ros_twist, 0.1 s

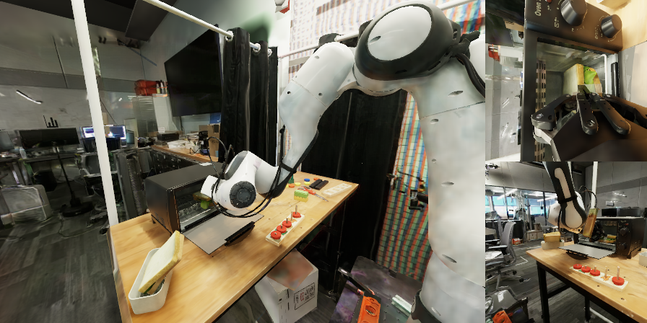R 681 82 108, 86 -34 -37, -40 -3 -91, 0. Camera 91 458 421, 72 -65 -24, -68 -73 -4

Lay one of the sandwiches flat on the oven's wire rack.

twist: {linear: {x: -0.005, y: -0.003, z: -0.001}, angular: {x: 0.02, y: -0.03, z: 0.01}}
gripper: {position: 0.000}
